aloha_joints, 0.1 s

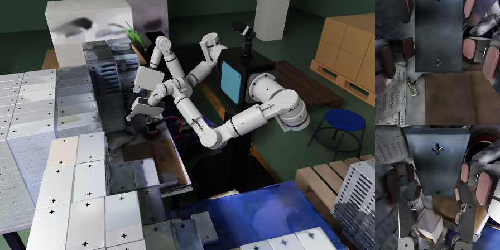R joints 157 -113 -80 -95 159 -134 -91, 560 -267 303, 41 15 -90, -91 13 -39, 101. L joints -143 -107 149 -77 -42 72 31, 575 -218 278, 20 -65 -73, -92 13 -36, 86. Camera 779 1245 1228, -28 -78 -56, -94 34 0
[-2.500, -1.875, 2.603, -1.345, -0.727, 1.259, 0.546, 0.84, 2.748, -1.968, -1.401, -1.665, 2.773, -2.347, -1.591, 1.00]

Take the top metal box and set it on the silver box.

[-2.503, -1.877, 2.602, -1.344, -0.728, 1.261, 0.553, 0.73, 2.800, -1.985, -1.320, -1.675, 2.734, -2.379, -1.655, 1.00]
